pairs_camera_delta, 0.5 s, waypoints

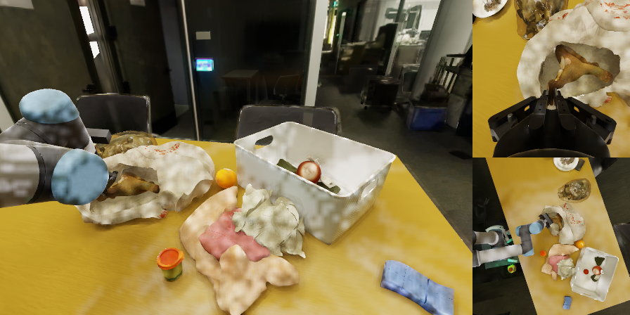R -373 87 635, -14 62 77, 99 6 13, 10. Camera 470, -3 -88 -48

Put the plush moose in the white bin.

position x=-10 y=-13 z=-41 rotation rx=-4.7 ry=+1.3 rz=+6.5 grip=-10
